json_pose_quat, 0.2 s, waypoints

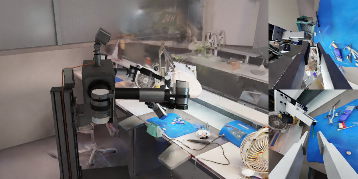R 499 80 101, 49 71 -51, 41 -70 -58, 16. L 532 108 104, -26 -82 -51, 52 33 -79, 13. Base. Camera 56 -1515 861, 14 93 -34, 99 -15 0
{"right": {"position": [0.499, 0.080, 0.101], "rotation": [0.375, -0.863, -0.098, -0.325], "gripper": 0.016}, "left": {"position": [0.532, 0.108, 0.104], "rotation": [0.025, 0.304, 0.814, -0.494], "gripper": 0.013}, "base": [0.000, 0.000, 0.000]}

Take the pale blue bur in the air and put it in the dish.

{"right": {"position": [0.508, 0.098, 0.086], "rotation": [0.374, -0.863, -0.098, -0.324]}, "left": {"rotation": [0.025, 0.304, 0.814, -0.493], "gripper": 0.006}, "base": [0.000, 0.000, 0.001]}
